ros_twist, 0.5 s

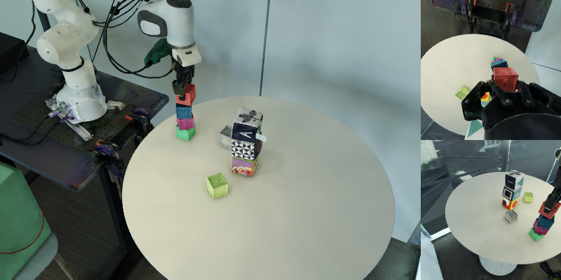R 424 74 208, -1 1 -100, -18 98 1, 51. Camera 1067 -875 1115, -35 61 -71, 87 49 -1

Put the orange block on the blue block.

twist: {linear: {x: 0.001, y: -0.001, z: -0.004}, angular: {x: 0.00, y: 0.00, z: 0.00}}
gripper: {position: 0.011}
